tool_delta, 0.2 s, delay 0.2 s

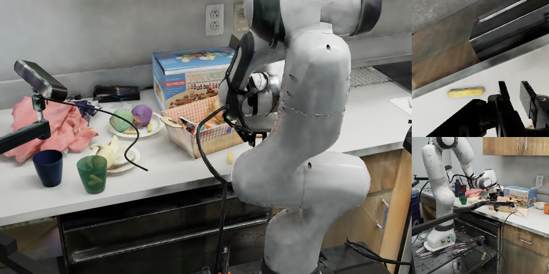R 146 752 1287, 2 97 24, -99 -1 11, 20. Camera 1016, 0 49 87, 100 0 0

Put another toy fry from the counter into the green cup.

R496526507499498496508
